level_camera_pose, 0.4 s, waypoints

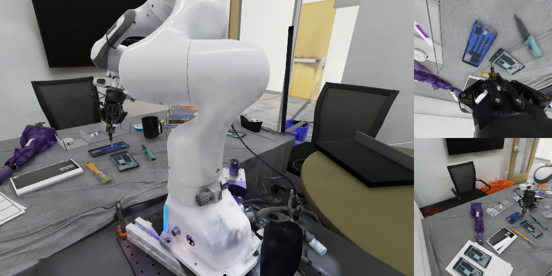R -407 315 847, -14 92 -37, 94 0 -35, 18. Camera 433, 0 38 92, 100 0 0
R398579462486592463594500465018

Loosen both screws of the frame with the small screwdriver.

R398577457470593478556499417000
